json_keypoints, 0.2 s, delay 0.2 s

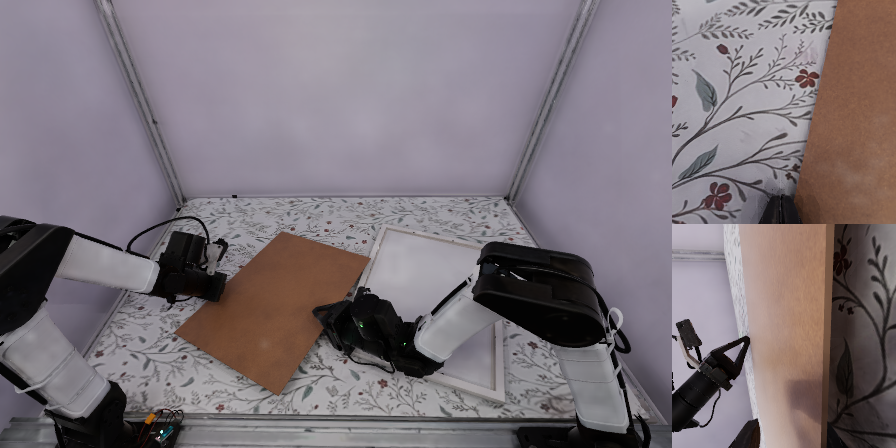R 241 56 37, 57 73 -37, -20 -31 -93, 30. L 352 324 14, 60 -11 -79, -25 -97 -6, 0. Camera -179 3 650, 77 2 -63, 2 -100 -2
{"right": {"points": [172.0, -31.7, 81.9, 245.7, 63.9, 60.7, 235.7, 48.2, 14.3]}, "left": {"points": [279.5, 336.7, 108.7, 349.4, 314.2, 13.2, 354.4, 333.5, 14.5]}}

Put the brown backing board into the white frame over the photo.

{"right": {"points": [169.6, -26.4, 97.7, 242.4, 72.1, 92.9, 236.5, 61.6, 44.8]}, "left": {"points": [278.5, 337.7, 104.8, 343.6, 312.6, 6.7, 349.2, 331.8, 7.6]}}
